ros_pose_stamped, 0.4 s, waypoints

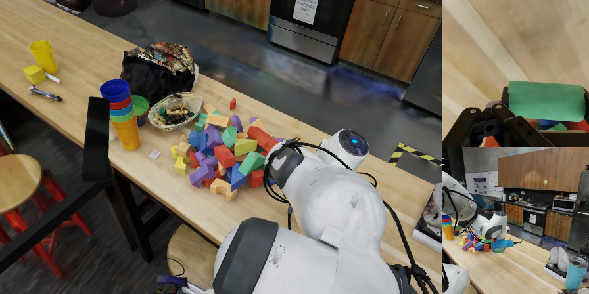R 420 23 71, 20 22 -95, -69 72 2, 72. Camera -192 -5 883, 62 29 -73, 43 -90 0
pose: {position: {x: 0.4196, y: 0.0227, z: 0.0715}, orientation: {x: -0.366, y: 0.918, z: 0.067, w: 0.137}}
gripper: {position: 0.0718}

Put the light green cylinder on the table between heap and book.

pose: {position: {x: 0.3839, y: -0.1215, z: 0.0614}, orientation: {x: -0.383, y: 0.912, z: 0.058, w: 0.138}}
gripper: {position: 0.0325}
